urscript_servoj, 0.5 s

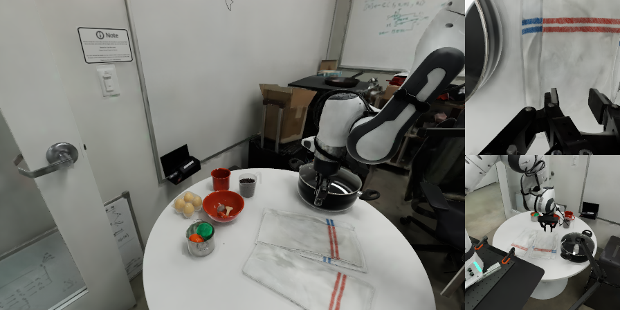R joints -28 50 13 -110 -30 158 -13, 583 -131 150, 2 -2 -100, -36 93 -2, 39. Camera 449 517 624, 53 -71 -46, -80 -60 0
servoj([-0.4859, 0.8756, 0.2228, -1.9113, -0.5210, 2.7618, -0.2324])
rq_move(141)

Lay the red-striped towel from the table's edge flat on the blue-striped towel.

servoj([-0.5352, 0.7448, 0.2718, -2.0473, -0.4917, 2.7370, -0.2338])
rq_move(140)
